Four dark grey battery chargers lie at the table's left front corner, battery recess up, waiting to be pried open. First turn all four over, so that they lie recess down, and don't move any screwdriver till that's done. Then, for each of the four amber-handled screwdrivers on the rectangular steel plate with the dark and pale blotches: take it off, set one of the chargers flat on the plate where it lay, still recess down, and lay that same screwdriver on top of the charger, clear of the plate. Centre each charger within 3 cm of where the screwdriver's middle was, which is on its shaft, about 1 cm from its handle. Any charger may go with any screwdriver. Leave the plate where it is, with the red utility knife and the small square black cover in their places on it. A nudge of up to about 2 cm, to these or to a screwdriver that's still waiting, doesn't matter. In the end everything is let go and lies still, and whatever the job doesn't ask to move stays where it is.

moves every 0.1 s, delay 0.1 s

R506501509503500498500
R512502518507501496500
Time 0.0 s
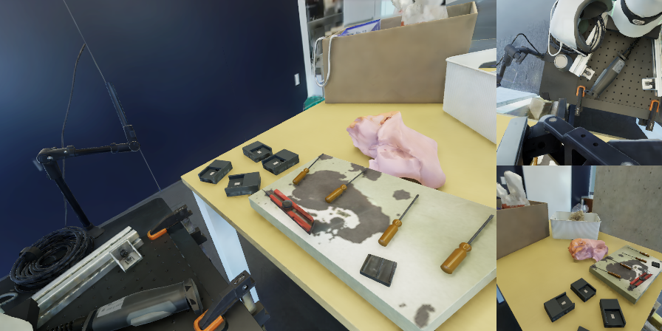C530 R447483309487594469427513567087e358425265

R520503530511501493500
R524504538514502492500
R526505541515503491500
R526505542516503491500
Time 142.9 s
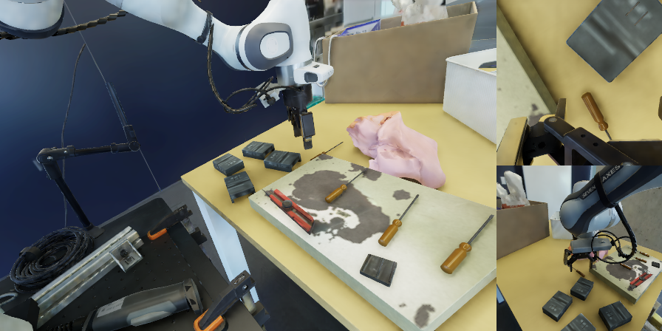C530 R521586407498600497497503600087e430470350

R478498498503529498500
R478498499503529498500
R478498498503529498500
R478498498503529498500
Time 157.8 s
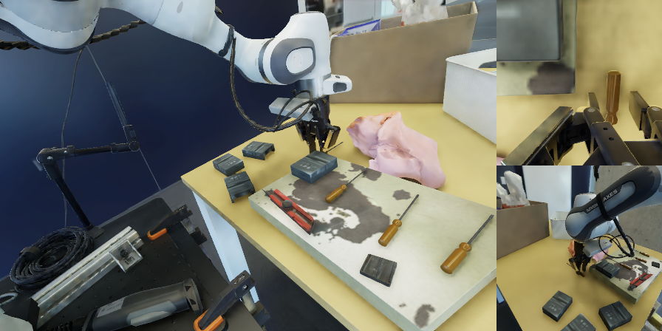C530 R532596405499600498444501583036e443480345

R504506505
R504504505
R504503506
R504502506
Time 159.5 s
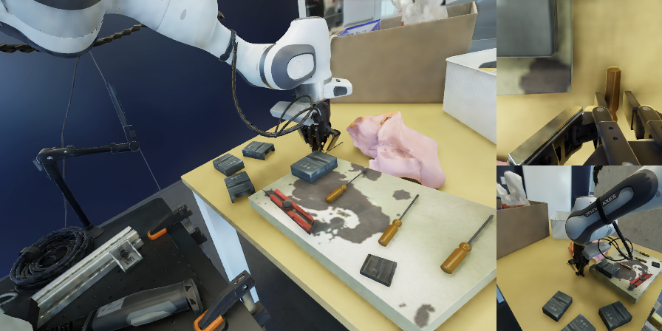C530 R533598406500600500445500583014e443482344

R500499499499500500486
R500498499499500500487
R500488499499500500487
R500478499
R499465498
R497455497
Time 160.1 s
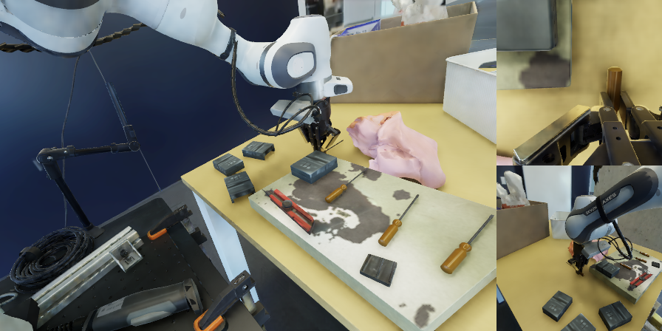C530 R534596407501600501445500583013e443481344

R494448494
R491447490497500502490
R484454477497500502490
R478463465496500502490
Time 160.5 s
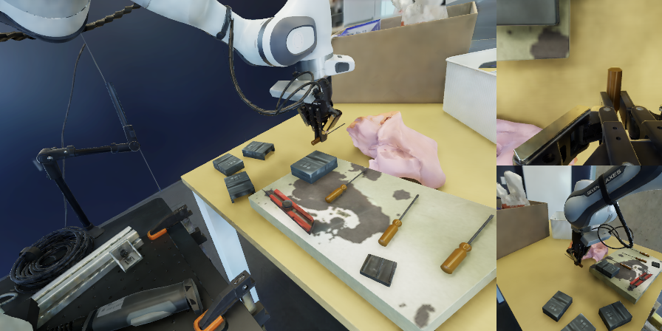C530 R536583409502600503445499583013e442475343

R472474454496500503490
R470480449497499502490
R469485447497498501490
R468488446498498500490
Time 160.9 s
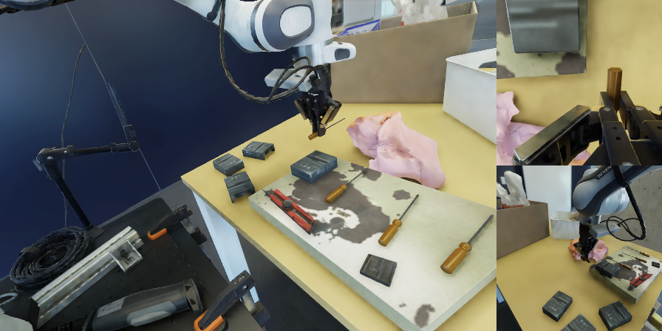C530 R532576398500600501447499585013e439462340

R467490447498498500490
R467491449
R473491461499497500490
R475492465499497500490
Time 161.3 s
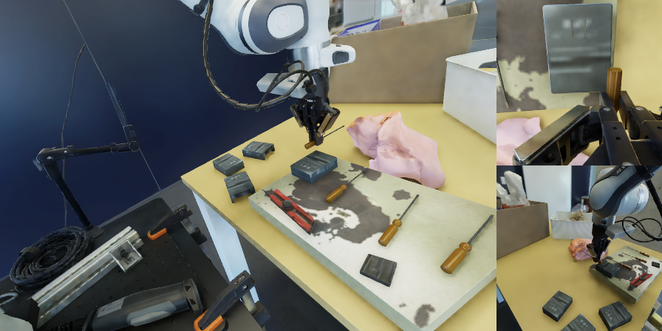C530 R527576387500600501447499585013e435454336

R478494469499497500490
R480495471
R484495476
R486497481
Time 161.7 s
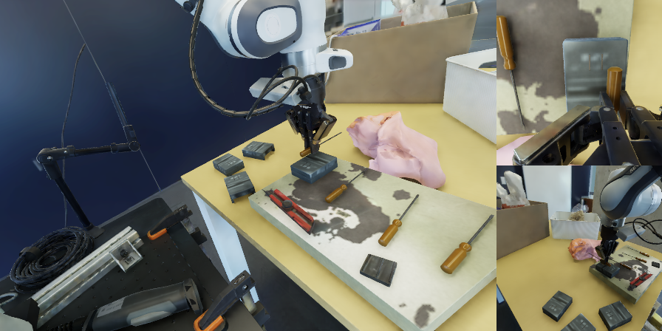C530 R523577379499600500447499585013e433449333

R488499484
R490500486
R491501488
R492499490
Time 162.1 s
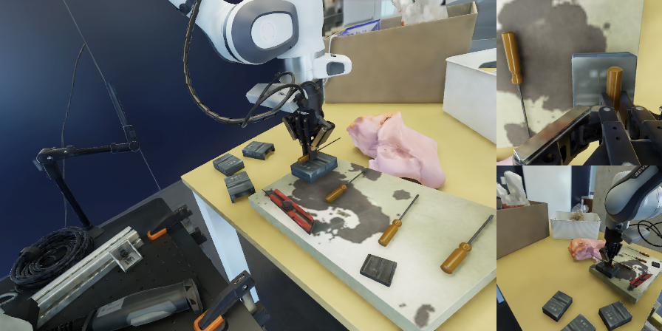C530 R521579376499600500447500585013e433447332

R493500492
R494501494
R495501496
R495499497
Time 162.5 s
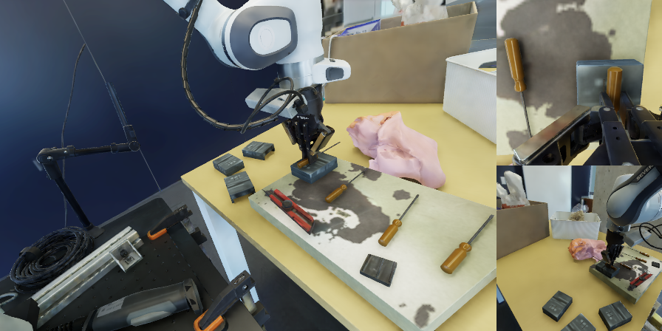C530 R520580374499600499446500584013e433447332

R496498498
R496498499
R496498499
R496498499
R496497498
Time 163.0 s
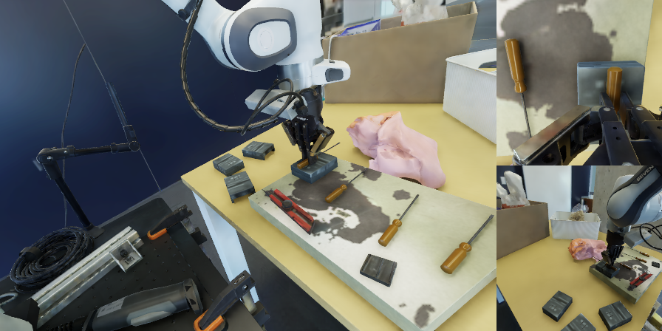C530 R520580374499600499446500584013e433447332

R496497498
R496497498
R498497498
R500497499
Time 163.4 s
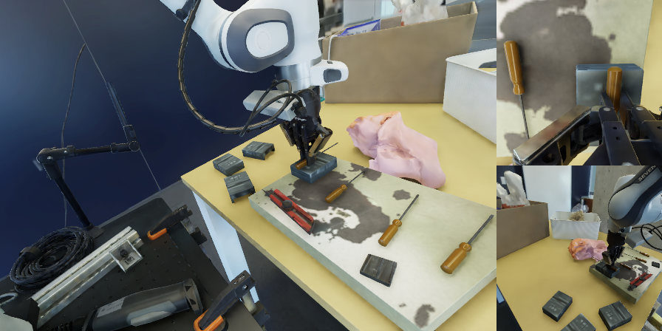C530 R519580374499600500445500583013e432447332

R502498499
R502499499
hold
hold
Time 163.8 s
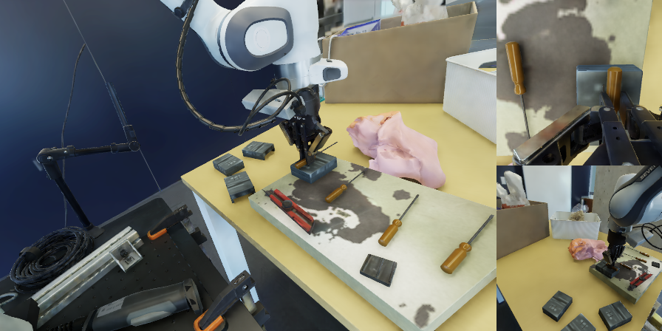C530 R519579374500600500445500583013e432446332

hold
hold
hold
R500500501500500500527
R501499501500500500527
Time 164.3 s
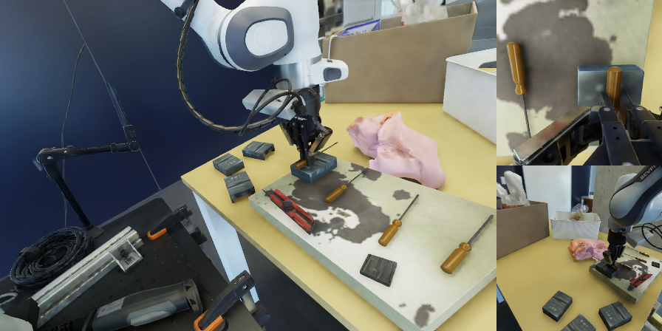C530 R519580374500600500445500583013e432446331

R501499501500500500526
R501498501500500500517
R501488499500500500508
R502478497
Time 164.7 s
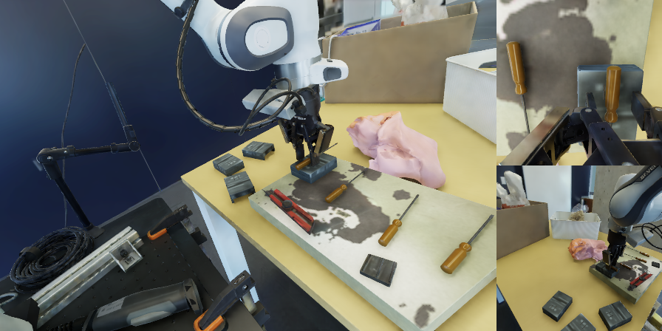C530 R519579374500600500444500583040e432445331

R506475485
R508475473
R509484461499500502500
R509491455499498502500
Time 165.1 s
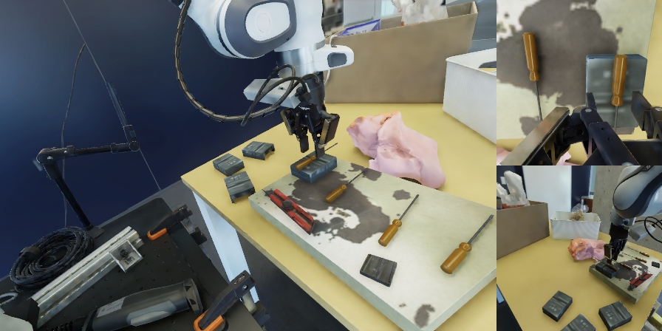C530 R523573369502600501444501583040e432443328

R508499454499498503500
R507503458499498503500
R504504470499498502500
R503507478
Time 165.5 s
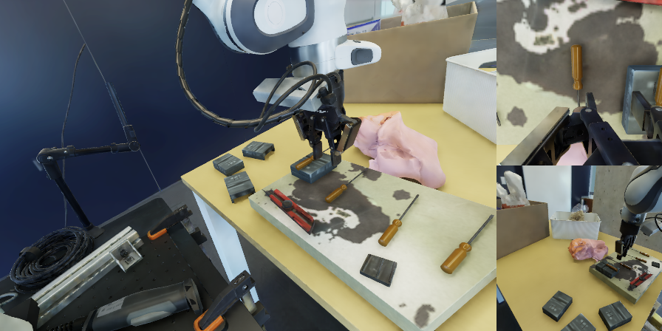C530 R527573356501600500443500582040e434441323

R502510484
R502511487
R504512489
R505512492
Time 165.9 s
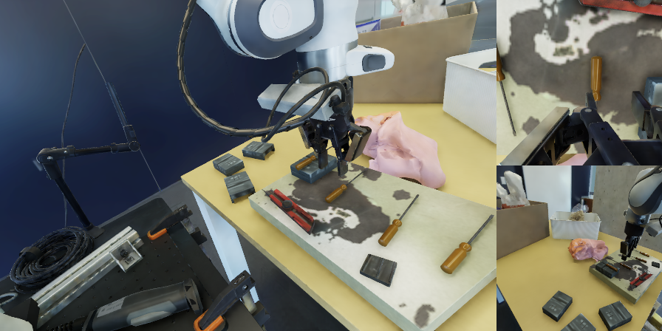C530 R527574351500600500442500582040e435441322

R504513496
R504515499
R504516501
R504517502
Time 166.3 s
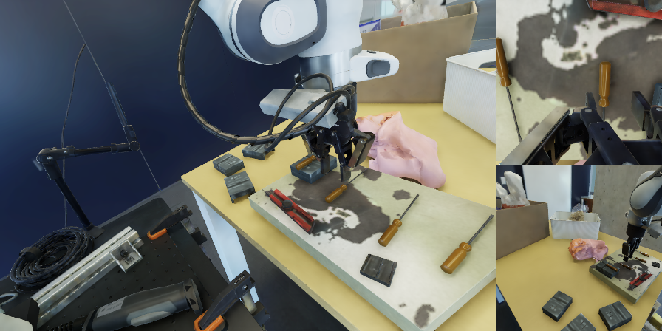C530 R527576350500600499442501582040e436442322

R504517502
R504514502
R504511502
R505508503
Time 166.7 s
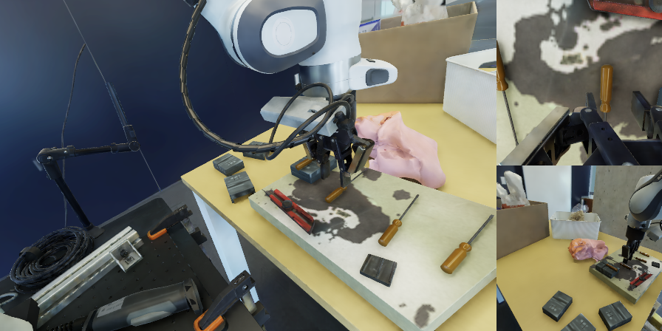C530 R527579349500600499442501581040e437443322

R505507503
R505506502
R505504502
R504502501
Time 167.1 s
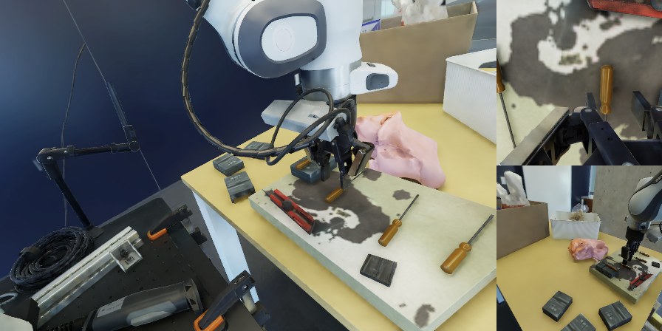C530 R528580350500600500442500582040e437444323

R503501501
hold
hold
hold
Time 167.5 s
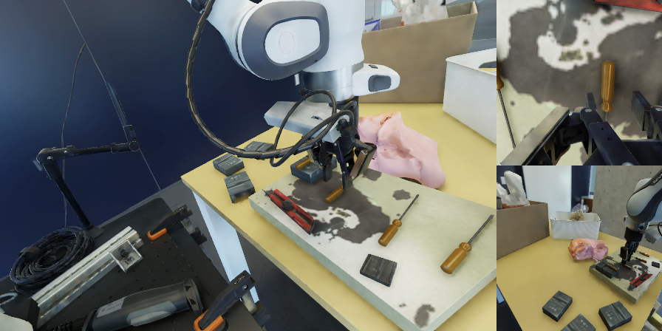C530 R529581350500600500442500582040e438445323

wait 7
R498504500500499501500
R498508500500498501500
R498511500
R499513500
R500512501
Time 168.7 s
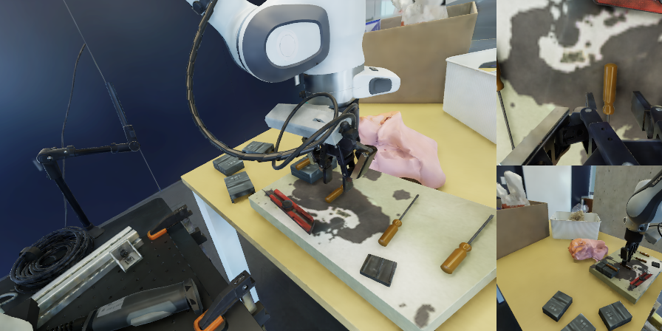C530 R528583350499600500441500581040e438446324

R501511502
R503511503
R504511504
R504509504
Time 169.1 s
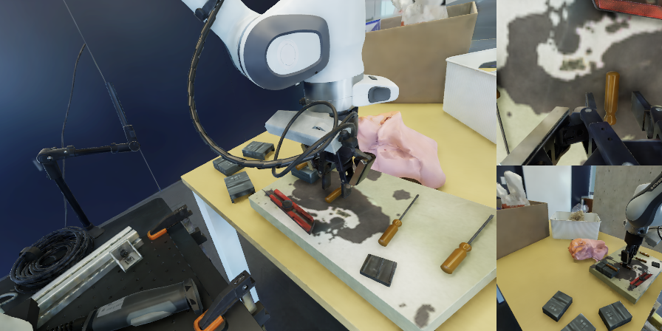C530 R527585349498600499441500581040e439447324

R504507504
R504504505
R504503505
R504502505
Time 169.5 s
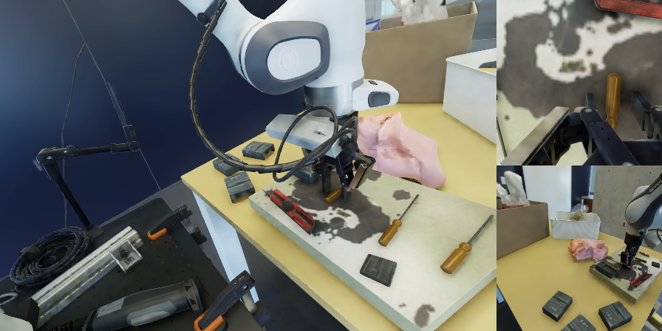C530 R527586349499600499441500581040e440448325

R503502503
R502502502
hold
hold
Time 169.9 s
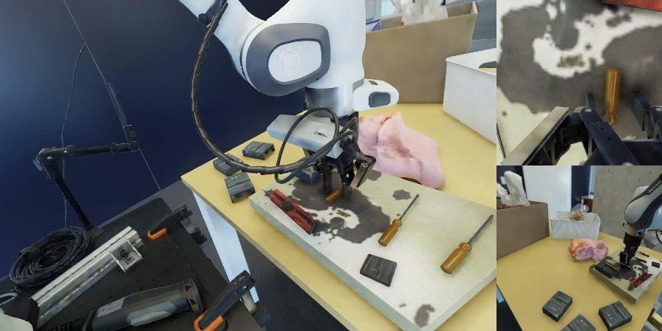C530 R528587350499600500441500581040e440448324

hold
hold
R500500500500499500460
R500500499500499500460
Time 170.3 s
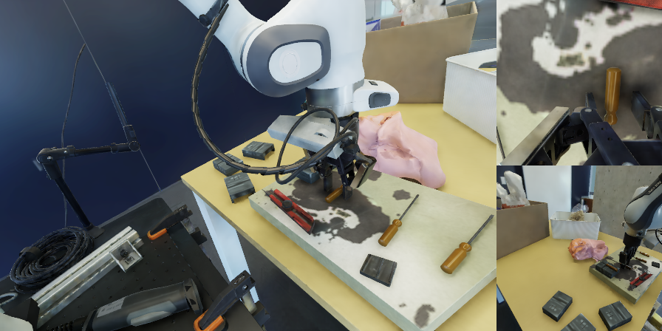C530 R528587350499600500441500581037e441448324

R500500499500500500463
R500499499500500500473
R500499500500500500483
R500499500500500500487
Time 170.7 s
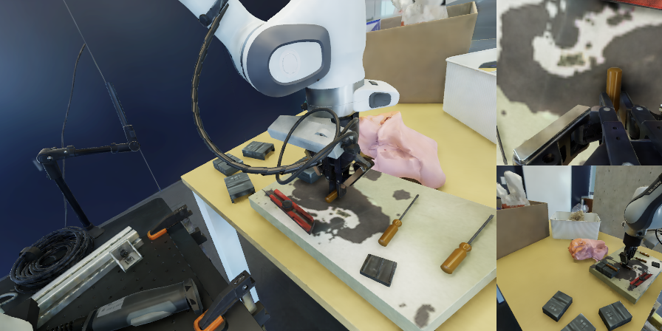C530 R528587350499600500441500580013e440448324

R500488500500500500487
R500477500500500500487
R498463500
R496452500499499500490
R486452508498494501490
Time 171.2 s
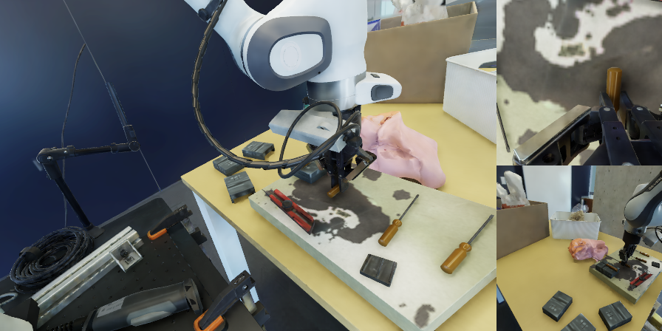C530 R530583351501600501440500580013e440447324

R477457518498489502490
R468470527498485502490
R464481532497482503490
R462490533497481503490
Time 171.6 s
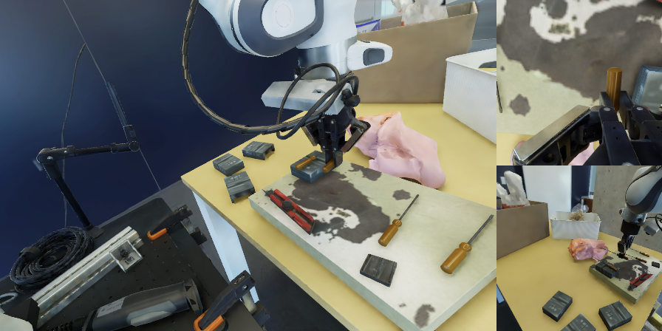C530 R527572360502600502430500572013e435442323

R464494532497480502490
R465495531497480502490
R467495530497480502490
R469494531497480501490
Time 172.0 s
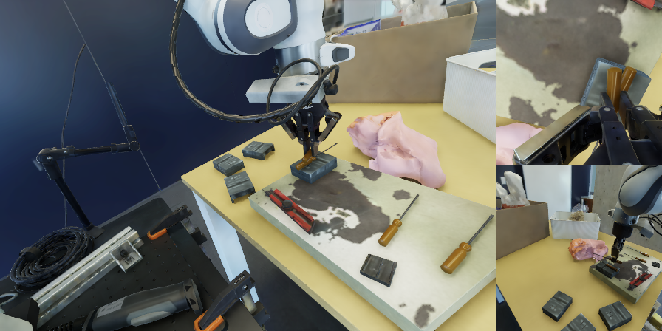C530 R520573371501600502419500559013e432441325

R470493531498480501490
R472492532498480501490
R473492533498479501490
R475495533497479500490
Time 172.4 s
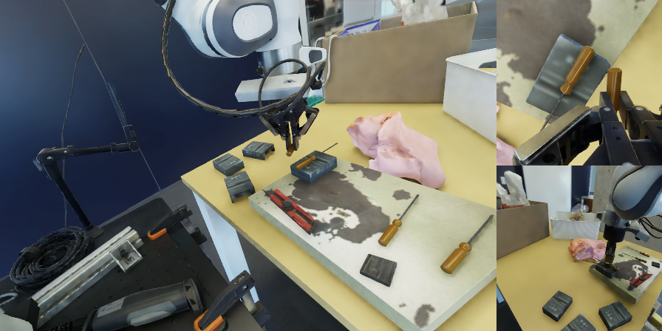C530 R512573383500600502409499541013e430441327

R475498533497480500490
R477508529496482501490
R480518526496483501490
R488532514496488501490
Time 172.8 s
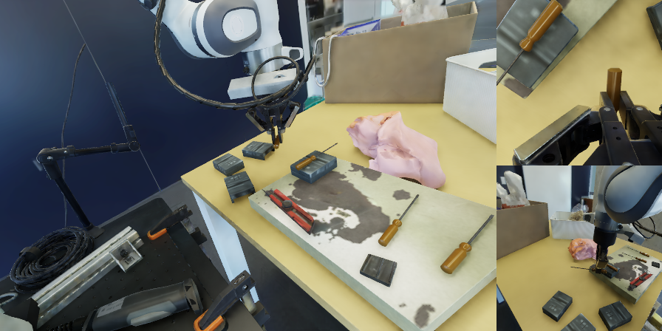C530 R504573396500600503402500521013e429443330

R496541505496493500490
R502533499497497499490
R505532498497498499490
R505527499
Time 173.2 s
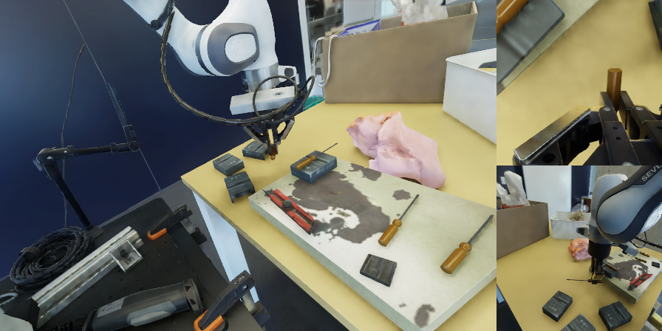C530 R501584397499600501401499516013e431448334

R504525500
R504518500
R503516500
R503514500
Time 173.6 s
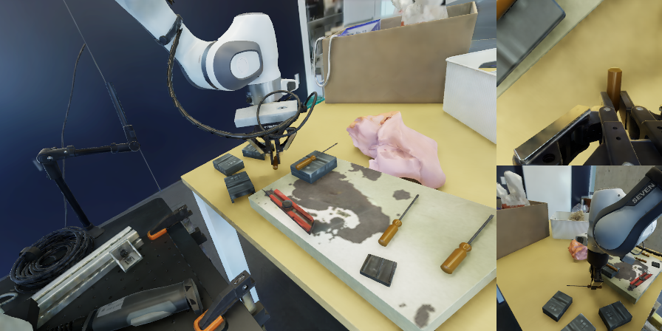C530 R502590397499600500401499515013e433452336

R503512500
R503512500
R502510500
R502510500
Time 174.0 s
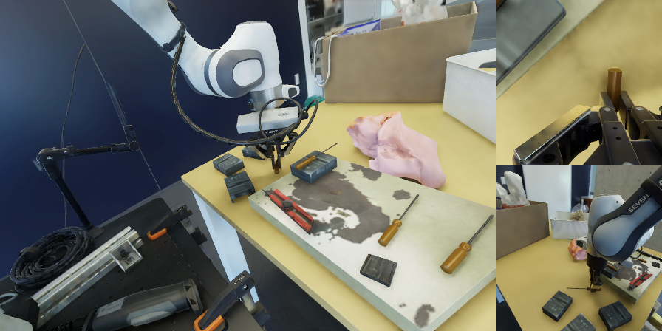C530 R502594398499600500401499515013e434454337

R502510500
R502510499
R502507499
R502504499
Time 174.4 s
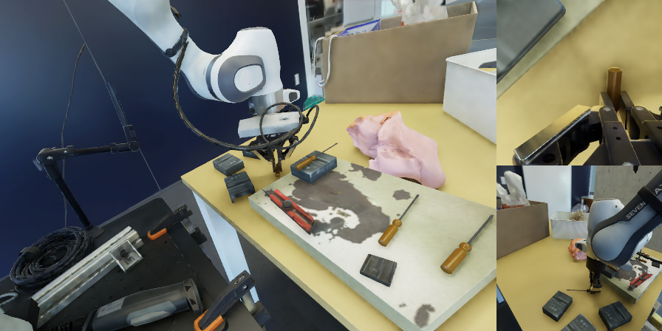C530 R502597398499600500401499515013e435456338

R502502500
hold
hold
hold
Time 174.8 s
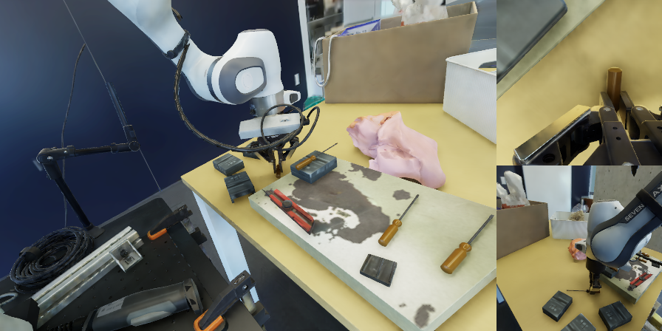C530 R502597398499600500401499515013e435456338

hold
hold
hold
R499499499500501500540
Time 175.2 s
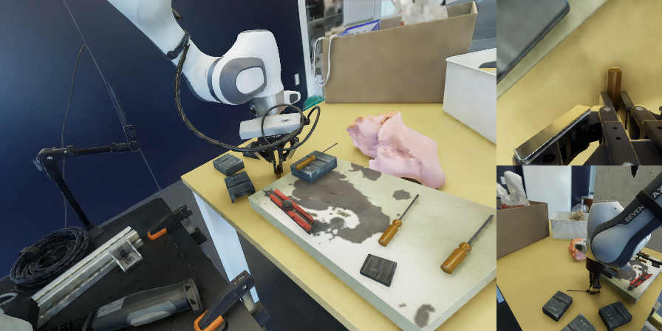C530 R503597398500600500401500514013e436456338

R499499499500501500540
R499498499500501500540
R499498500500501500540
R497487499500500500540
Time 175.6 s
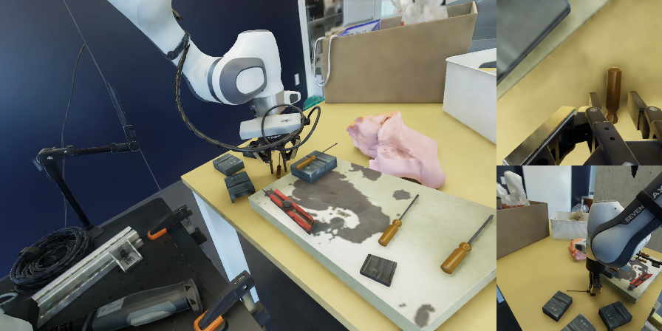C530 R503597398500600500401500514042e435456338

R494477498500499500540
R482472492500494500536
R469469486500490500527
R456474479500486501518
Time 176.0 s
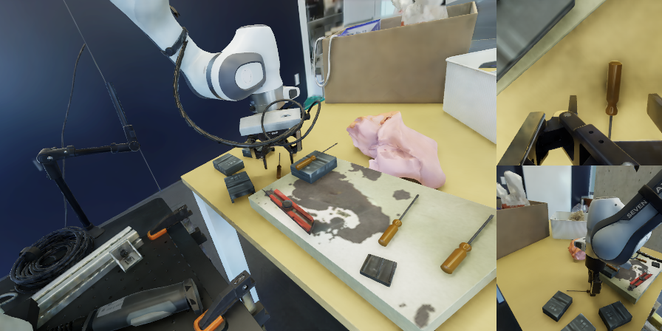C530 R502593398501600500401501510078e434453337

R449479474500483501508
R447485472500482501500
R450488471500483500500
R461490475500487500500
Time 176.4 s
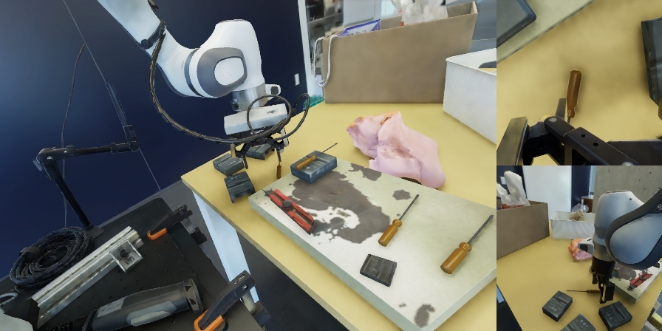C530 R489590394500600500400500494087e430446333

R467491478500489500500
R472491481500490500500
R474492483501491499500
R477492485501492499500
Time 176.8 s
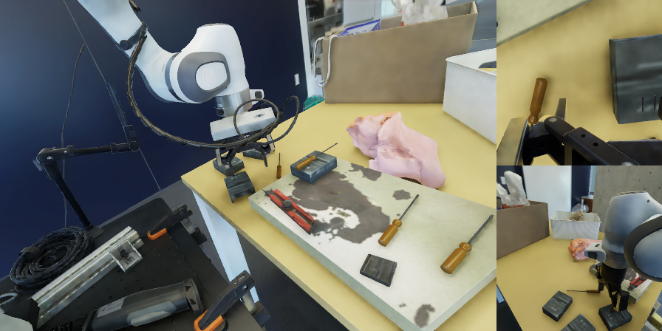C530 R481590390499600499401499483087e427442331

R480493486501494499500
R483494487500495500500
R486496488500495500500
R488497489500496500500
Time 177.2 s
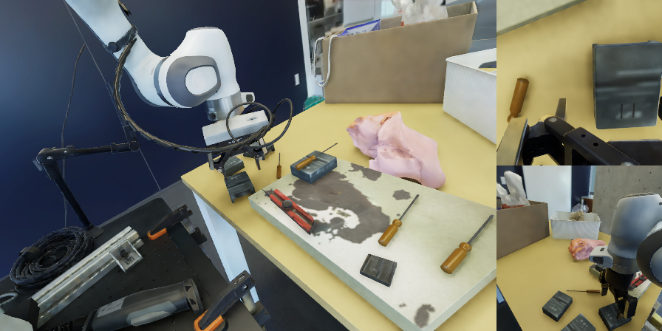C530 R478591388500600499402499479087e426440330

R489498490501496499500
R490498491501497499500
R492496492
R494495493
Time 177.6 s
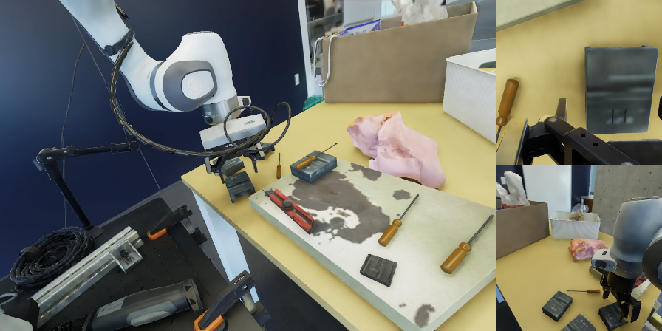C530 R475592387500600499403500476087e426440330

R495493494
R496493494
R496493494
R496493494
R496493494
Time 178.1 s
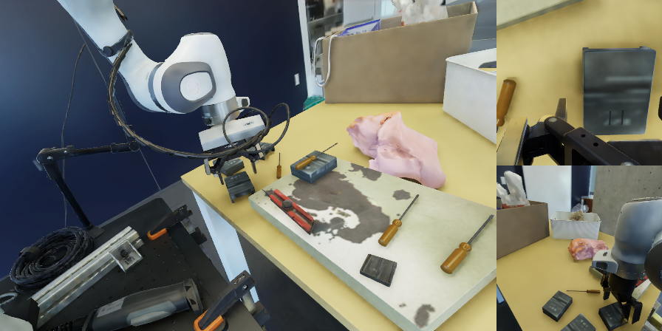C530 R475592387500600500403500475087e426440329

R497494495
R499496497
hold
hold
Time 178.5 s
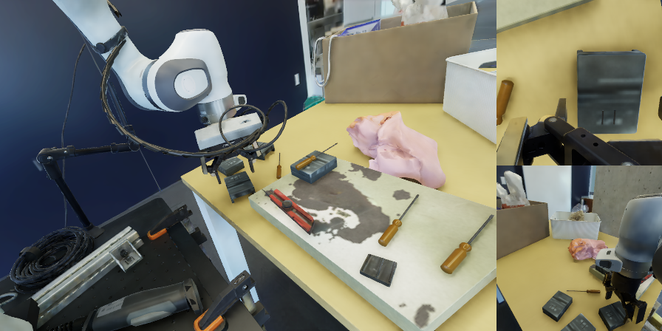C530 R474590385500600500403500475087e425438328

R501502500
R501503501
R501502501
R501502501
R501502502
R501502502
R501502502
R500502502
R501507502
R501511502
R501514502
